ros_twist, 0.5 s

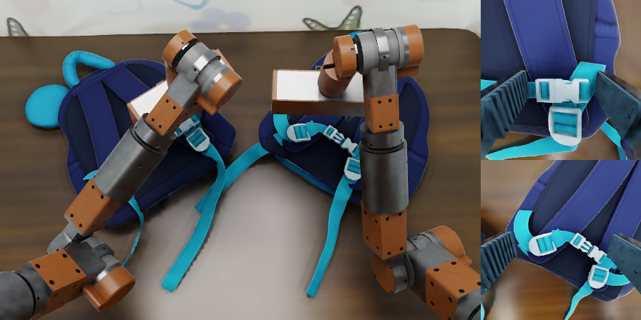R 473 -127 136, 25 -4 -97, -6 -100 3, 87. L 481 100 95, 14 8 -99, 56 -83 1, 58. Camera 61 9 957, 37 -1 -93, -2 -100 0

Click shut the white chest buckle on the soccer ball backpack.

right_twist: {linear: {x: -0.032, y: -0.068, z: -0.034}, angular: {x: 0.06, y: 0.09, z: -0.95}}
right_gripper: {position: 0.088}
left_twist: {linear: {x: -0.026, y: -0.142, z: 0.074}, angular: {x: -0.53, y: -0.51, z: 0.09}}
left_gripper: {position: 0.013}
